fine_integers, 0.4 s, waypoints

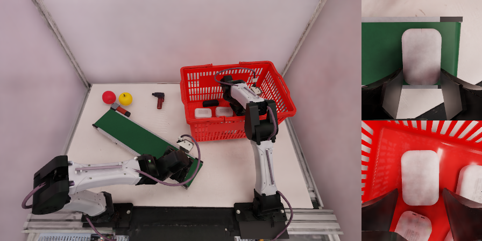R 500 -313 29, 22 -65 -72, -95 -31 -1, 78. L 161 17 90, 56 -37 -74, -55 -83 0, 60. Camera -140 -8 872, 56 2 -83, 0 -100 -2
50004,-31312,2906,20862,-15134,8422,7834,16074,1690,8991,26369,-7944,10113,5988

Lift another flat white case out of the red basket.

50027,-31340,3216,20849,-15130,8435,1823,16057,1549,8914,26339,-8070,10070,7522
